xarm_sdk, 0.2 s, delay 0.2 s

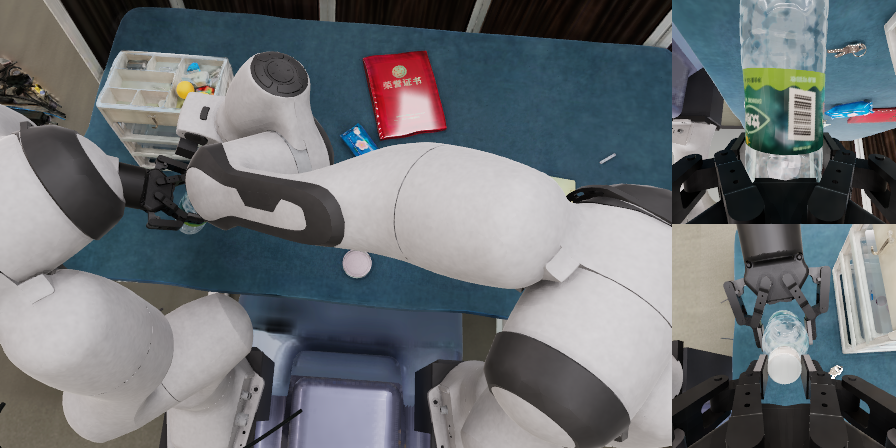R 313 244 259, -2 42 -91, 100 -8 -6, 28. L 313 294 150, 5 -86 -52, 100 6 0, 58. Camera -48 15 1077, 34 2 -94, 7 -100 0
right.set_servo_cartesian([313.4, 244.1, 259.4, -176.4, -24.7, 84.0])
right.set_gripper_position(281)
left.set_servo_cartesian([313.5, 294.2, 150.1, -179.8, 59.0, 93.6])
left.set_gripper_position(584)

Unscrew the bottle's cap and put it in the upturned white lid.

right.set_servo_cartesian([314.1, 238.1, 266.1, -176.4, -24.6, 84.2])
right.set_gripper_position(0)
left.set_servo_cartesian([313.3, 293.3, 151.4, -179.8, 59.3, 93.5])
left.set_gripper_position(191)
